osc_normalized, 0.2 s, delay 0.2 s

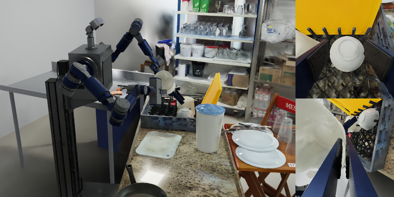R 423 16 301, 27 90 -35, 5 -38 -92, 4. L 544 247 169, 67 -4 -74, -6 -100 0, 55. Camera 521 -1774 918, -10 93 -34, 99 11 0

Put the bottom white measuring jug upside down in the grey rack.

[0.009, 0.013, 0.102, 0.062, -0.041, -0.013, 1.00, 0.000, 0.000, 0.000, 0.000, 0.000, 0.000, -0.28]
